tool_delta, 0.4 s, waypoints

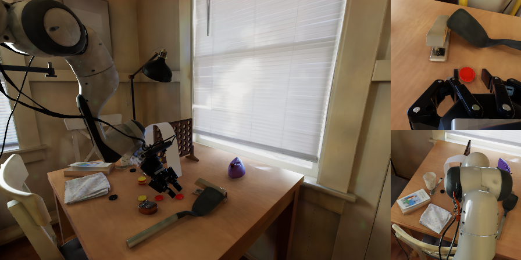R -73 405 675, 72 61 -33, -41 0 -91, 48. Camera 429, 0 23 97, 100 0 0

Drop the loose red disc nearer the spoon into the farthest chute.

R497497516500499500499
